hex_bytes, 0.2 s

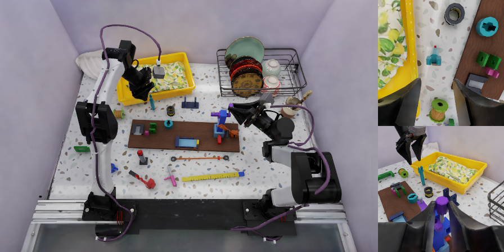R 170 745 500, -76 -18 62, 62 6 78, 17. L -185 828 622, 48 87 11, 24 -1 -97, 46. Camera 966, 0 87 49, 100 -1 0

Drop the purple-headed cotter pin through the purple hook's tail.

8067F680580F7FF7EFFB281A7F87F181681180A755
